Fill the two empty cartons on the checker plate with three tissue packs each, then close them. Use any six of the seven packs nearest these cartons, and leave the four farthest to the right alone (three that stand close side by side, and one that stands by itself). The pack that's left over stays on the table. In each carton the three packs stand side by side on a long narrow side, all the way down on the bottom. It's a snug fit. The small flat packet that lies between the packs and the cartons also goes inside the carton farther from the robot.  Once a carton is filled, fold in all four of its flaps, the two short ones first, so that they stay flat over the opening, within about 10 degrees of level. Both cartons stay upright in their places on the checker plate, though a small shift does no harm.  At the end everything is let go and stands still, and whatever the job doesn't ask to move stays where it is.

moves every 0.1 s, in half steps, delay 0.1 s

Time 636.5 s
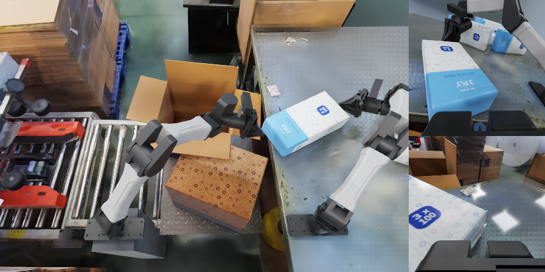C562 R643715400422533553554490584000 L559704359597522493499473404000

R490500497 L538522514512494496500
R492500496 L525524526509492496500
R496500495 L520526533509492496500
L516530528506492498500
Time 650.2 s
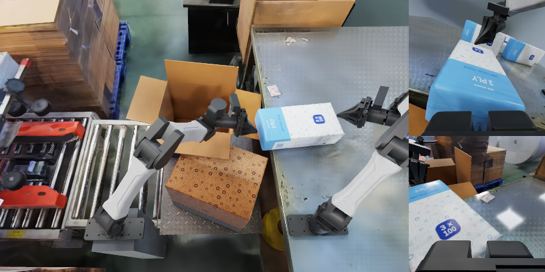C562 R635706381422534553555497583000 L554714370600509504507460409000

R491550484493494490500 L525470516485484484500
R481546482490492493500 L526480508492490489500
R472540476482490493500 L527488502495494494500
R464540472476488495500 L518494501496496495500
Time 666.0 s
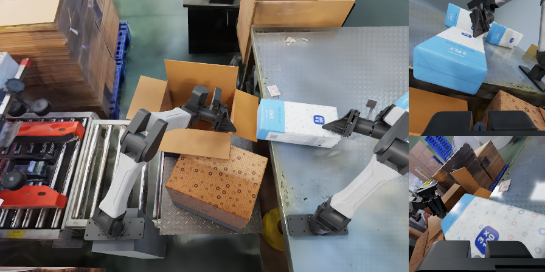C562 R616705368420527554557562553000 L533717372596519480488462408000

R500504500
R496506501
R496506501
R496488501
R496470501
R496454501
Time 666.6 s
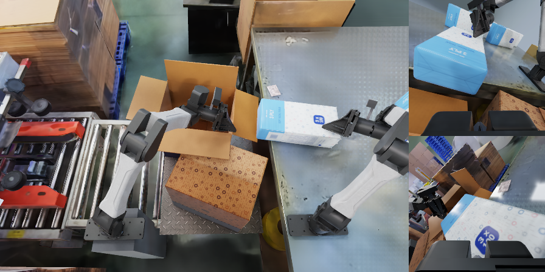C562 R616705368420526555557563553000 L533716372596519480488462408000

R496438501
R524442495499500486500
R552448489499502476500
R556452491502504476500
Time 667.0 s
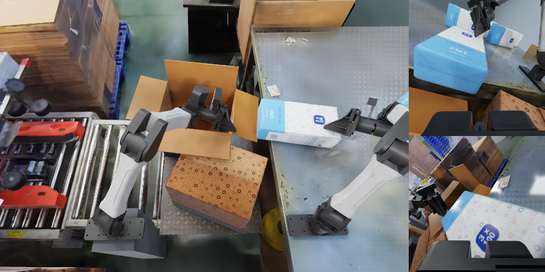C562 R618704366421533552559563550000 L533717372596519480488462408000

R567456489504504472500
R569458488503502470500
R555458493505500474500
R560462492503502475500
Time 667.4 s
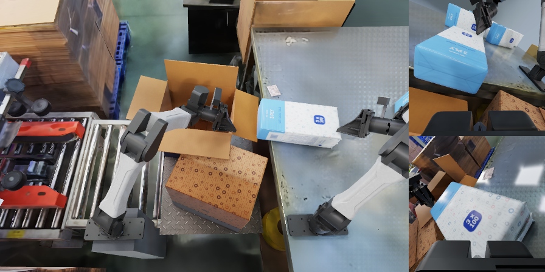C562 R631703363429548551570556545000 L533717372596519480488462408000

R558464491502502476500
R548464497503502480500
R522490506507502490500 L525502503504498499500
R496518511509500498500 L549502508512496499500
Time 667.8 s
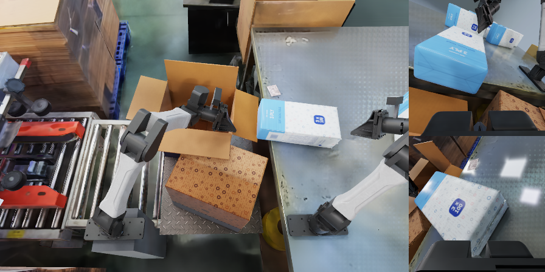C562 R643703359439561550579546541000 L533717372596519480488462408000

R480540517511498504500 L568504511514494499500
R484542525515498504500 L570506507514492499500
R490530533517500502500 L556506508510492500500
R488520537518500501500 L538506514508490501500
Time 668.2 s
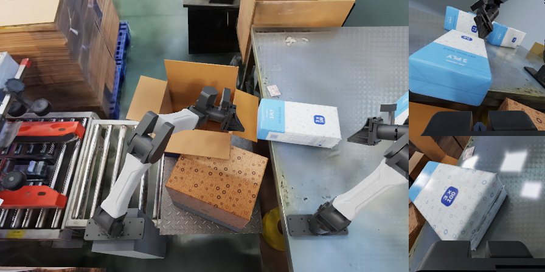C562 R641713356437562547578548540000 L544717372596519481487469406000

R483510538521500501500 L527506519506490501500
R479506539520500503500 L522504519506492501500
R476500538516500505500 L519504516506492501500
R475492539516500505500 L518504507504494502500
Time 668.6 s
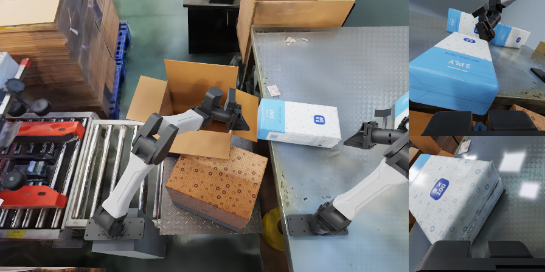C562 R641718356439563548579546540000 L547717374597519484490471405000

R476490538516500505500 L518506501504496502500
R474492535516500508500 L518506501
R474490535516500508500 L518508504
R475488537514500509500 L514508505502494503500
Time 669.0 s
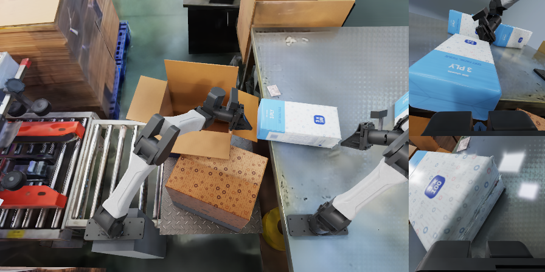C562 R640721357439563548579545541000 L550717374597518485490473404000

R477482535514500509500 L508508504500494503500
R478478534514502509500 L503508500
R477476533514502509500 L503508500
R477474530513500510500 L502508499
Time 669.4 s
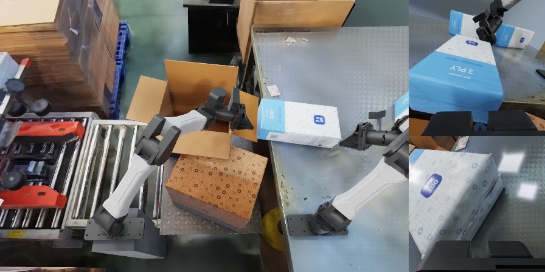C562 R639723357440563549580545541000 L551717375597519486491474404000

R479470531514500509500 L502508499
R480470530514500509500 L502508499
R486472528514502509500 L500506497
R494474522512502506500 L499506498
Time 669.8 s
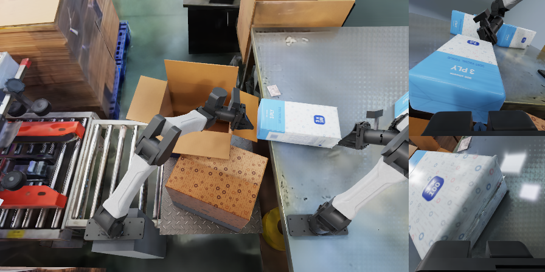C562 R637723359438561549578546542000 L551717375597519488493474404000

R499478516511502504500 L499506498
R501482512508502501500 L498506497
R503486508 L498506497
R506490505 L498506497
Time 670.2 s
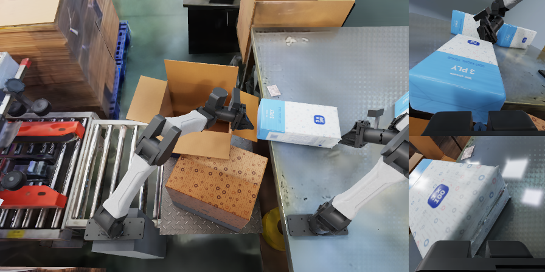C562 R636721361436557552577547543000 L551717375597519488493474404000

R505492504 L498506497
R507492502 L498506497
R506492501 L499504498
R504496499
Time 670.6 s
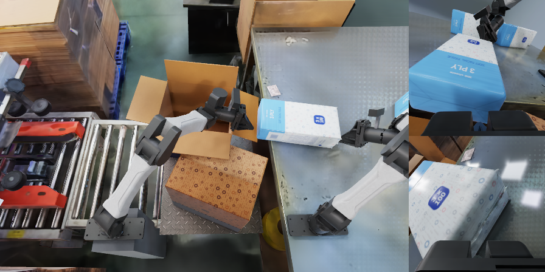C562 R636720361437557552577546543000 L551718375597519488493474404000

hold
hold
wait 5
R483502500 L516500498
R467502503 L531500494
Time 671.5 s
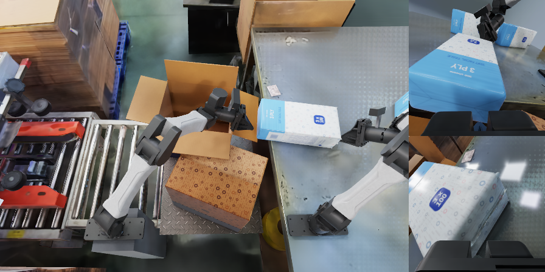C562 R636719362437557553578545544000 L551718375597520488493473404000

R456498498495498506500 L539492488503504498500
R445496494494498515500 L540478483505504496500
R444496492491498522500 L531464481506506495500
R436492488489498528500 L525456483505506494500
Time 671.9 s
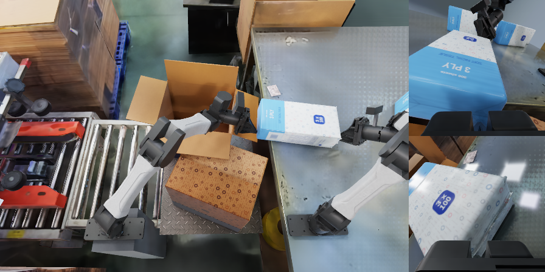C562 R634719363438557553578544544000 L555720372597520486492473404000

R424486490490498533500 L521450479504510492500
R413480488489496538500 L519442473503512490500
R408472487489498541500 L512432466498516491500
R401462485487498545500 L503422460493520490500
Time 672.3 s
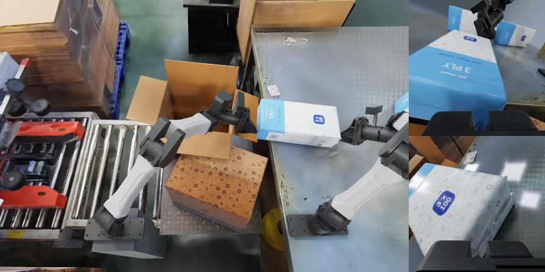C562 R633719363437557553578545544000 L555720372597520486492473404000

R396454481485500549500 L493414450487524492500
R392444477483500553500 L485406444482526493500
R393436465478504557500 L482398430481530494500
R395430454473506561500 L482390423481532494500
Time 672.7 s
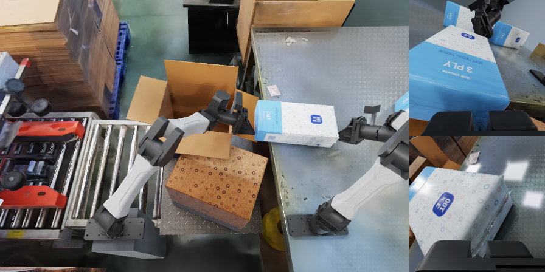C562 R630717363435556552576548543000 L552721370596520480488463408000

R399428443468510560500 L487378417481534492500
R402426436463512561500 L489368416484532489500
R411436445467510555500 L496370435494526485500
R415434441464512555500 L500368440498526484500
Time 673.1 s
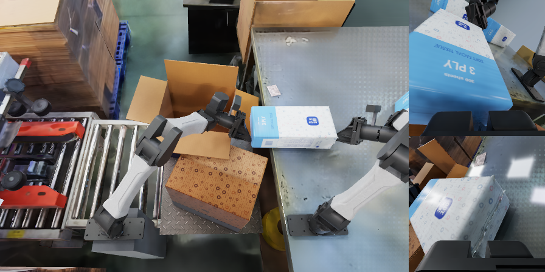C562 R626712359433554551573556538000 L548719361593519468482448417000

R420432438463514553500 L502366440500526483500
R422422434461516555500 L504358436502526483500
R427430443464514552500 L509366446505522484500
R429428446466514551500 L513362445508522481500
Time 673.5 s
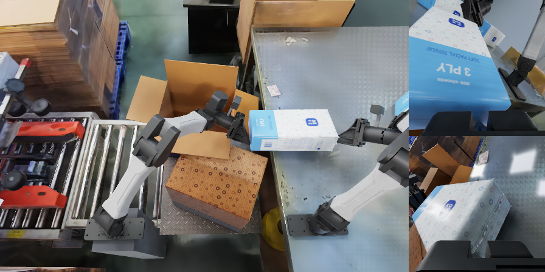C562 R624706354432553550571563530000 L546714356590516461477441423000

R434426450470516550500 L517360447511520482500
R437416453472516549500 L520354447514518479500
R437426460475514547500 L521366454516516481500
R437428470479512546500 L519366466519512478500
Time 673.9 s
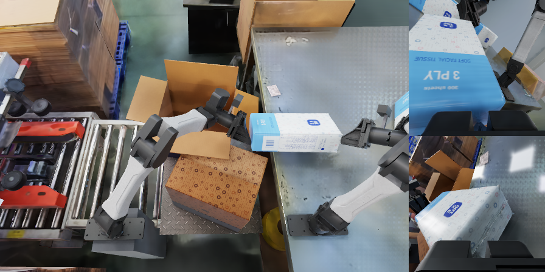C562 R624700350432553552570567524000 L545707353589514456473439426000

R436428476482512546500 L517370472520510480500
R438432484487508542500 L518378484524506479500
R440436490492506539500 L521382494529502478500
R443444508501502534500 L523394510532498476500
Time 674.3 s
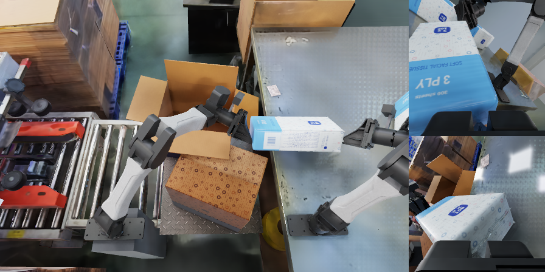C562 R623697349433552554570568522000 L545703352588513455471439426000

R444454522507498532500 L525402523535492476500
R447456540517494525500 L525402543541486474500
R449458556524488519500 L524398562545482473500
R452468566531484514500 L522402579549476473500
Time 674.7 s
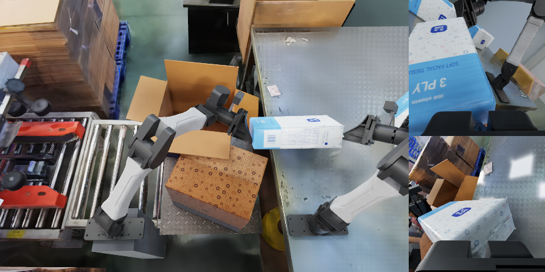C562 R623694353433549556571565528000 L545703352589513455471440426000

R456480568534482512500 L521406594555472473500
R458496564530482513500 L521418597553470475500
R462508559524482512500 L520428596551470479500
R466516548517484512500 L518440584546472481500
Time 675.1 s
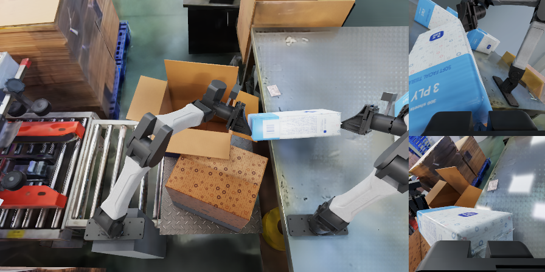C562 R623692363433543560573553544000 L545700360592513463474447419000

R467518540514486512500 L516452574539476485500
R471514522505490514500 L512456556532480489500
R474510509501492514500 L507458542526486491500
R478510504498494514500 L502460539521488491500
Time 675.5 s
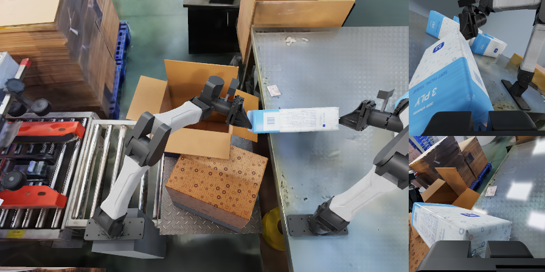C562 R624694368432542561573545551000 L545698365594513469478454414000

R484510505500496513500 L498460537520488493500
R492508503498496511500 L491460537520488493500
R498508504498496511500 L487458532520490493500
R502508503498496511500 L483458533518490494500
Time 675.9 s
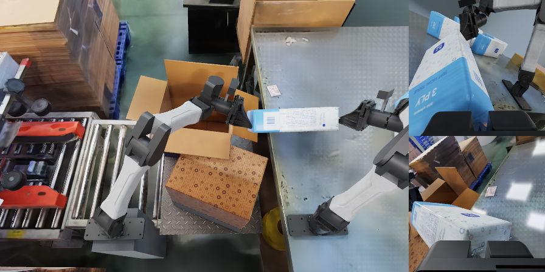C562 R624694368432542561574544552000 L545698366594513469478455413000

R504508499495496514500 L477456530517490492500
R504512495495498514500 L474456525515492494500
R505512494494498515500 L470452520515494494500
R506514491494500512500 L473440521517496492500
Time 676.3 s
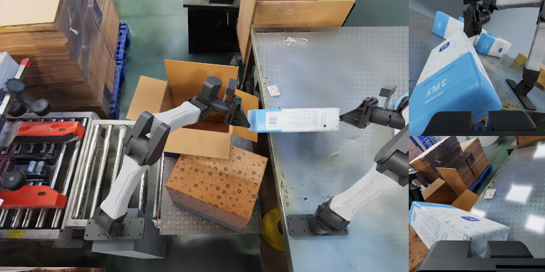C562 R626692370432541560573542554000 L544701368595514473481455413000

R504516492493498510500 L478434517516496491500
R500518493493498510500 L481432514516498491500
R498520494491498512500 L484432512516498491500
R495522494491500512500 L486430511516498491500
